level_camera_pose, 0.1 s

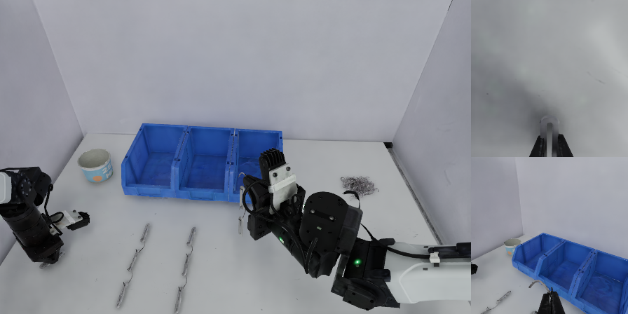R 32 408 405, -54 2 84, 84 -2 54, 3. L -431 679 421, -1 100 3, 74 3 -67, 12. Camera 706, 1 65 76, 100 -2 0
R508602351446502584584498554003 L392670355499600503574503433012

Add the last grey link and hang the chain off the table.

R508602351446502584584498554001 L408654367504595530572518433009
